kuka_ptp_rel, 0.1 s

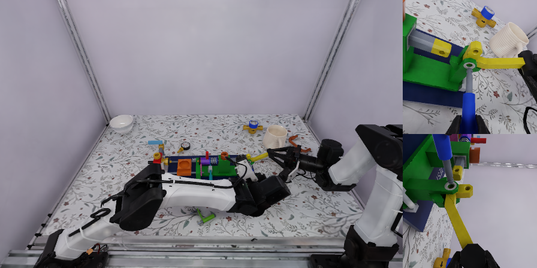R joints -1 108 27 70 -62 -103, 350 -253 119, 47 88 -9, -1 11 99, 19. L joints -77 149 123 -23 -53 -75, 264 -165 89, 87 -22 -44, 3 -87 49, 12. Camera -173 6 660, 77 2 -64, 1 -100 -2

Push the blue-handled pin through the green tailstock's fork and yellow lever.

R: GRIP(0.0)
L: GRIP(0.0)
